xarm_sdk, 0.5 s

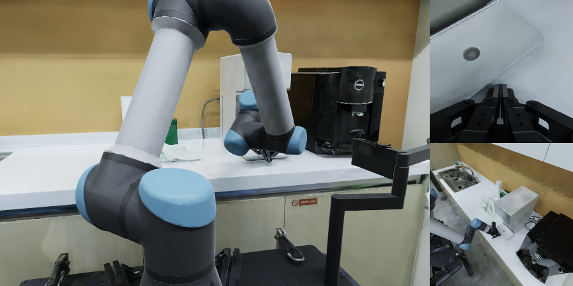R 569 -393 22, 49 -42 -76, -65 -76 0, 1. Camera -484 56 326, 95 -23 -22, -23 -97 0
arm.set_servo_cartesian([569.4, -392.9, 22.1, 179.8, -40.1, -40.6])
arm.set_gripper_position(13)

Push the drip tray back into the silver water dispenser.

arm.set_servo_cartesian([557.3, -384.9, 39.9, 179.9, -41.6, -48.0])
arm.set_gripper_position(391)
